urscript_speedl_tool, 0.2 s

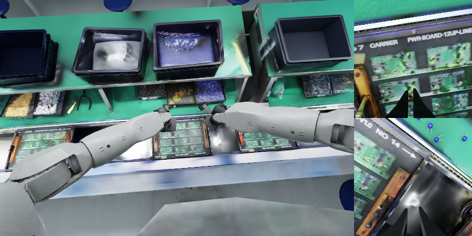R 182 876 332, -2 99 16, 77 -9 63, 13. L -53 887 311, 7 99 13, 100 -6 -7, 6. Base. Head -6 68. Camera 944, 0 92 38, 100 0 0

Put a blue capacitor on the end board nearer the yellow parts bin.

speedl(in_tool([0.156, -0.018, 0.139, -0.02, 0.03, -0.61]), a=5) # right
rq_move(218) # right
speedl(in_tool([-0.213, -0.132, -0.037, -0.07, -0.13, 0.25]), a=5) # left
rq_move(255) # left
set_base([0.000, 0.000, 0.00])
set_head([0.00, 0.00])
